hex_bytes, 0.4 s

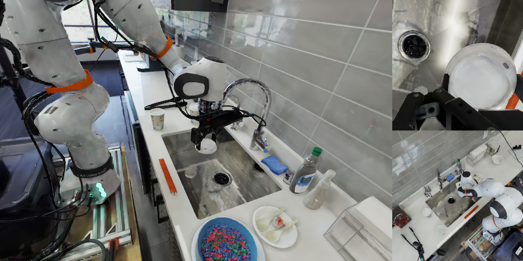R 67 496 623, 1 100 -2, -79 0 -61, 79. Camera 657, 3 56 83, 100 -5 0

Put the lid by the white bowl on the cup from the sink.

5347B379A7FD804599524
